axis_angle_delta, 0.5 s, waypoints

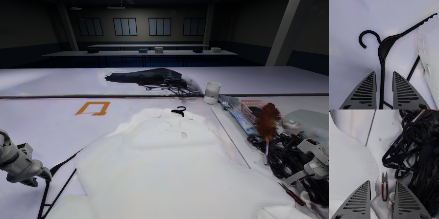R 262 -575 89, 22 5 -97, 24 -97 0, 67. L 266 621 61, 21 12 -97, 50 -87 1, 45. Base. Head 0 30. Camera -109 26 687, 86 1 -51, 1 -100 0

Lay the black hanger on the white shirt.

right position: -1.0 -0.1 -1.7; rotation: 0.31 0.95 -0.07 0.6; gripper: 5.5
left position: -0.2 0.3 -0.6; rotation: -0.01 -1.00 0.08 0.2; gripper: 4.5
base: -0.1 0.0 -0.1
